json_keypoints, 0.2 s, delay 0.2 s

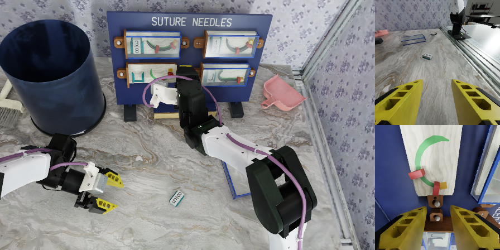R 562 -83 172, 97 4 -24, 24 1 97, 40. L 240 96 71, -21 -91 -35, -98 22 1, 48. Camera -1 2 841, 51 -11 -85, -4 -99 11
{"right": {"points": [445.2, -87.8, 200.8, 554.7, -83.1, 143.2, 568.8, -82.7, 201.7]}, "left": {"points": [264.8, 206.0, 112.8, 206.4, 103.9, 71.5, 272.8, 88.9, 70.6]}}

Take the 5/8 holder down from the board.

{"right": {"points": [447.9, -86.9, 200.0, 556.3, -79.3, 140.8, 571.3, -78.2, 198.8]}, "left": {"points": [264.6, 206.0, 112.7, 206.7, 103.8, 71.4, 272.0, 89.0, 70.5]}}
